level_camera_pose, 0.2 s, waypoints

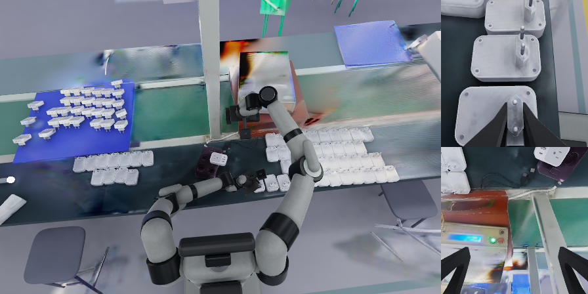R 69 891 706, -4 94 34, -100 -1 -9, 89. L 167 1220 546, 69 71 13, 18 1 -98, 14. Camera 1255, -2 84 54, 100 2 0
R517723427496594534400499491089 L542805386569571513518501402014

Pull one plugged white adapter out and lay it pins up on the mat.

R517723426496594534400499491090 L542805387569572513518500402038
